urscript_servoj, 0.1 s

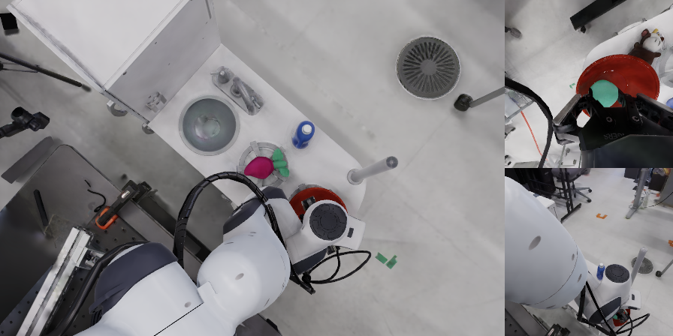R joints -11 81 -7 -83 2 166 6, 573 -208 65, 0 -11 -99, 34 93 -11, 54. Camera 505 -41 1289, 5 5 -100, 69 -72 0
servoj([-0.1989, 1.4179, -0.1287, -1.4445, 0.0343, 2.8951, 0.0977])
rq_move(98)

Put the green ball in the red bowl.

servoj([-0.1961, 1.4114, -0.1310, -1.4535, 0.0333, 2.8987, 0.0976])
rq_move(200)
